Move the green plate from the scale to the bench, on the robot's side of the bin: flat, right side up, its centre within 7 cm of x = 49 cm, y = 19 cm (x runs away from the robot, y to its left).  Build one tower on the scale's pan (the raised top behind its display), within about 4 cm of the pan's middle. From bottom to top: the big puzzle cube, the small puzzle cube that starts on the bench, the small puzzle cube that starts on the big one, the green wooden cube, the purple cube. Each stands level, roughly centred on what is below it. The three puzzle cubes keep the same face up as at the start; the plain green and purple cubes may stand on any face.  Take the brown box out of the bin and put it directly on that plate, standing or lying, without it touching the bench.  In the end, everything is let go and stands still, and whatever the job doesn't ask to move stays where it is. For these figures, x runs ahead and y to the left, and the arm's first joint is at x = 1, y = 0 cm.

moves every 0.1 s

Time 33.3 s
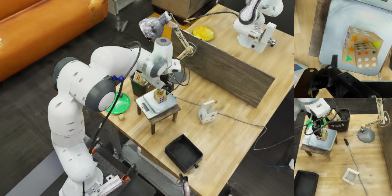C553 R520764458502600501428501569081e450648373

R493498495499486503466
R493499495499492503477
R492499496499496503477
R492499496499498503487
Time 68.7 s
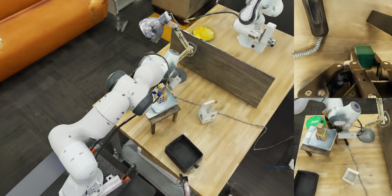C553 R510820490469593482452468418025e481704408

R508483511499505501490
R506484512499504501490
R505486512500504501490
R503488512500503501490
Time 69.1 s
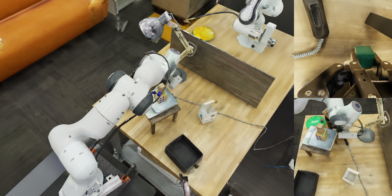C553 R512819490469593482451468419025e481704408

R503489511500503501490
R503489511500503501490
R504490513501503501490
R505490513
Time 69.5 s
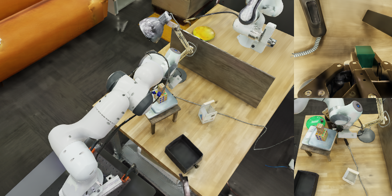C553 R510818491467592481451465420025e481705408

R507491512
R507493508
R506495504
R504498501
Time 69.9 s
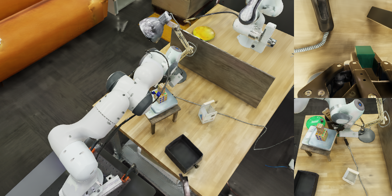C553 R512816494467593483449467420025e481706409

hold
hold
R500501498
hold
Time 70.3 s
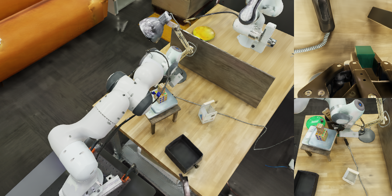C553 R512816494467593483449467420025e481706409

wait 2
R502495501501502499490
R504489503502504498490
R506482504504505498490
R509476505505506497490
R509470504506507496490
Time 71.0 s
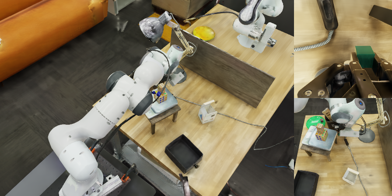C553 R514812496467594487445470422025e481704408

R508466502506507496490
R506461500505506496490
R504457498505506496490
R502452497505506496490
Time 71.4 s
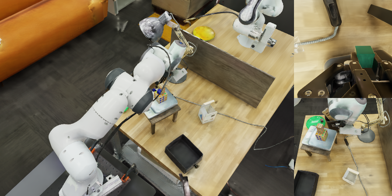C553 R518802498470595494440476424025e481697405

R501448495506506496490
R499443491505507495490
R498440488505507495490
R496432481505508495490
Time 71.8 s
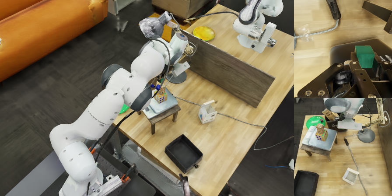C553 R520786499473596501434482427025e479685400

R494426475505509494490
R492421465504510493490
R490418458504510493490
R487420448503511493490
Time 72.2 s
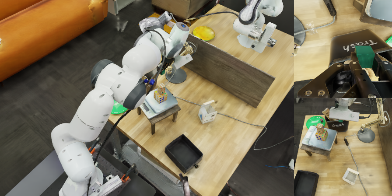C553 R521765494476597508428488432025e474670391

R486423442503511492490
R486434432502512492490
R486443425502512492490
R487459423502511493490
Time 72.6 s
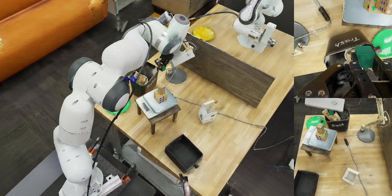C553 R520740477482597514419494442025e459652376

R489473424501509493490
R491487437501506493490
R494496450501504494490
R495502468501502495490
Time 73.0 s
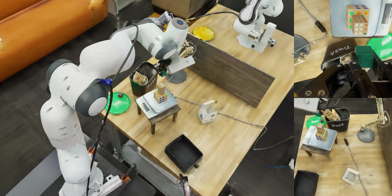C553 R519733461486598516414497448025e446645367

R496505481501500496490
R498506489501499496490
R499505493501499497490
R500504494501499497490
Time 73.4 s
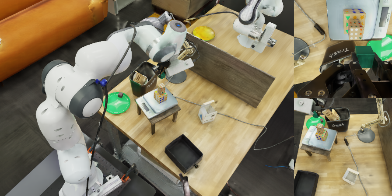C553 R518733459487598517414497449025e443644365

R500503494501498497490
R500502494500499497490
R499501496
R499500498
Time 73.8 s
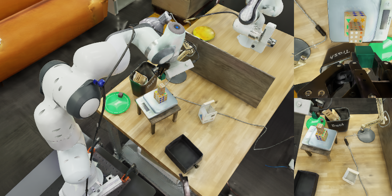C553 R518734457489598517414500448025e441643365

hold
hold
hold
hold
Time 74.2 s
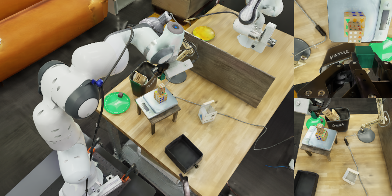C553 R518734457490598517414500448025e440643364

hold
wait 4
R502507502
R503514503499500500490
R503525504498501499490
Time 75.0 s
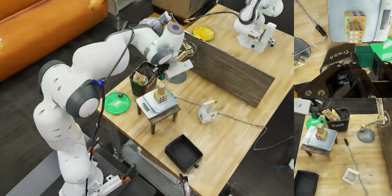C553 R518735458490598517414500448025e441643365

R503534503
R502535502
R501532501
R501525500
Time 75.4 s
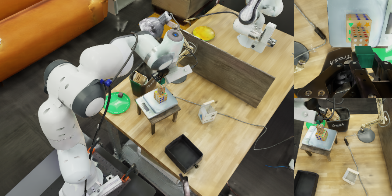C553 R519745458490598517415500448025e445644366

R501521500
R500513500
R500507500
R500503500
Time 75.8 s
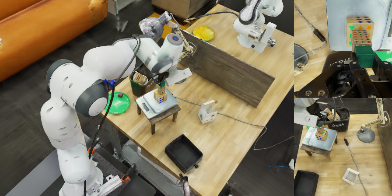C553 R519749458490598517414500448025e446645367

hold
hold
hold
hold
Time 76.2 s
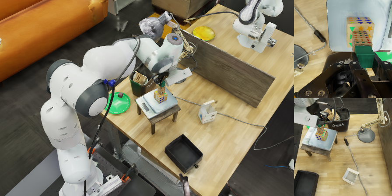C553 R519749458490598516414500448025e446645367

hold
R499500500499501500530
R500500499499500500530
R502488496500500500530
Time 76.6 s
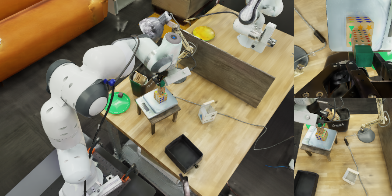C553 R519749459491598515414500449039e446645367

R503476494500500500521
R501466494500501500512
R496458494
R478465499498506501500
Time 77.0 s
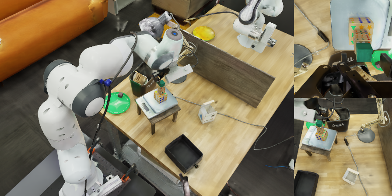C553 R520742458493599516413502450055e443644366

R463475504497512501500
R440495510496522501500
R424512513494529501500
R417530512493535500500
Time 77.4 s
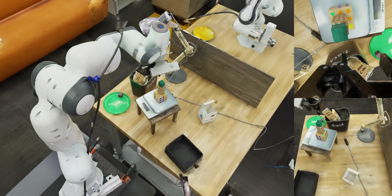C553 R505741462495599513404499471055e436643365

R420542509493538498500
R428553506493537498500
R435559505493536499500
R442563509494531499500
